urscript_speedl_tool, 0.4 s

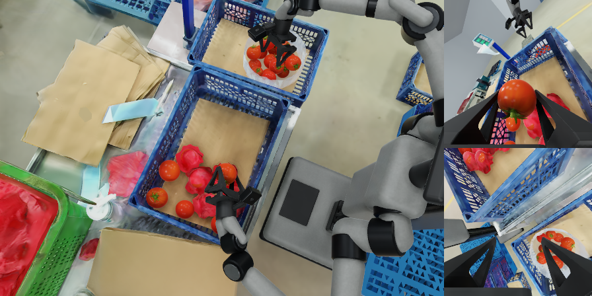R 159 1047 579, -19 84 -50, -51 35 79, 84. L 11 997 181, 1 25 97, 71 68 -19, 62. Camera 1448, 0 97 25, 100 0 0

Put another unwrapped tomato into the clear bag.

speedl(in_tool([0.226, -0.147, 0.039, 0.76, 0.66, -0.11]), a=5) # right
rq_move(13) # right
speedl(in_tool([0.012, 0.004, 0.001, 0.00, 0.02, 0.00]), a=5) # left
rq_move(86) # left
